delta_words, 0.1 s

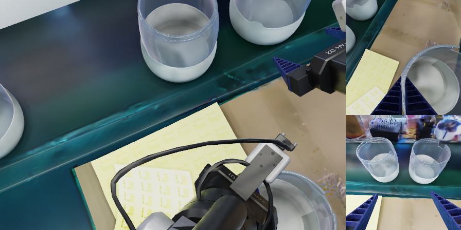R 209 545 337, -42 59 69, 86 0 51, 103. L 124 619 131, 44 75 50, 75 0 -66, 7. Camera 774, 0 93 37, 100 0 0

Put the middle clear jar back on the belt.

L left 1 up 14 away 1 close 7
